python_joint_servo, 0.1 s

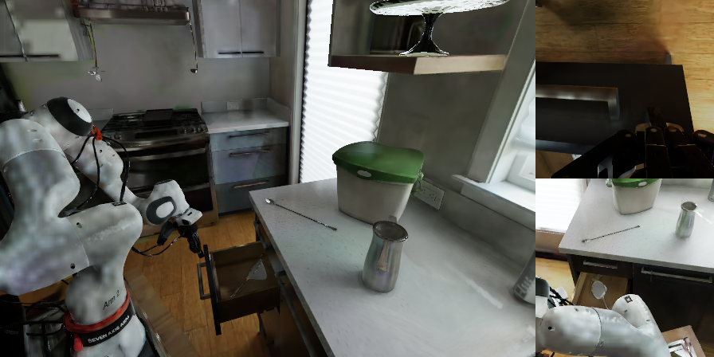R joints 96 48 -42 -139 46 162 44, 363 235 -217, 16 -29 -94, 48 86 -18, 0. Camera 2 -576 546, 61 66 -44, 73 -68 -1
arm.servo_j([1.681, 0.832, -0.739, -2.419, 0.794, 2.821, 0.773])
arm.gripper.move(0.000)

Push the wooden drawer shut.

arm.servo_j([1.598, 0.947, -0.749, -2.337, 0.771, 2.889, 0.744])
